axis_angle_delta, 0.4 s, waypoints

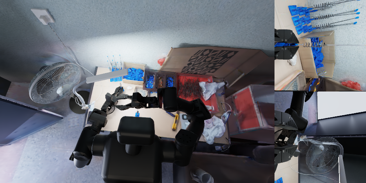R 259 126 302, 3 89 -45, 100 -3 -1, 45. L 454 145 54, 87 -35 -34, -37 -93 0, 8. Camera 37 -10 1157, 34 1 -94, 6 -100 1

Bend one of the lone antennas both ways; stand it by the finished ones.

right position: 0.0 0.0 0.0; rotation: 0.44 -0.84 -0.32 0.1; gripper: 4.5
left position: 1.4 -0.2 -0.3; rotation: 0.49 -0.47 -0.73 0.4; gripper: 0.0
